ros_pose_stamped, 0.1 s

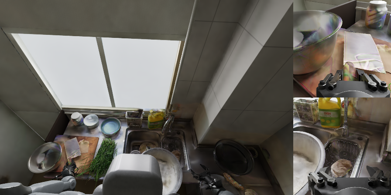R 297 -458 410, 75 30 -59, 38 -92 2, 89. L 346 552 283, 71 45 -54, 54 -84 1, 32. Camera -58 -62 1542, 68 0 -73, 3 -100 3
right_pose: {position: {x: 0.2974, y: -0.4583, z: 0.4096}, orientation: {x: -0.874, y: -0.177, z: -0.446, w: 0.080}}
right_gripper: {position: 0.0894}
left_pose: {position: {x: 0.3464, y: 0.5516, z: 0.2831}, orientation: {x: -0.841, y: -0.249, z: -0.463, w: 0.130}}
left_gripper: {position: 0.0322}

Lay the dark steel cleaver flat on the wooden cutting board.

left_pose: {position: {x: 0.3379, y: 0.5668, z: 0.2677}, orientation: {x: -0.837, y: -0.262, z: -0.458, w: 0.144}}
left_gripper: {position: 0.0000}
